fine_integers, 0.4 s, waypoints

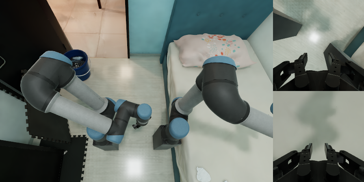R -13 -766 698, 0 0 -100, -86 -50 0, 30. L 51 -26 574, 2 1 -100, 54 -84 0, 50. Camera -180 34 1493, 47 -3 -88, -2 -100 2
-1297,-76619,69771,-27212,15624,-47,3049,5144,-2568,57409,-30116,-8923,-295,4963

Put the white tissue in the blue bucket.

-1296,-76614,69767,-27222,15628,-29,3044,-12516,-9257,57962,-29996,-9309,-8,4971
